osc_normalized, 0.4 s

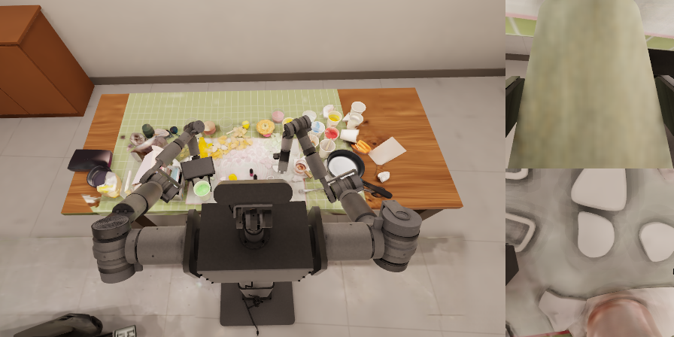R 490 -152 65, 0 0 -100, 98 -21 0, 78. L 358 246 63, -82 -18 -54, 22 -98 0, 64. Camera -170 -6 1255, 48 1 -88, -2 -100 -2

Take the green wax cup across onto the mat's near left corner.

[0.004, -0.003, -0.028, 0.002, -0.001, -0.017, -0.10, -0.002, 0.004, -0.030, -0.002, -0.012, -0.001, -0.57]
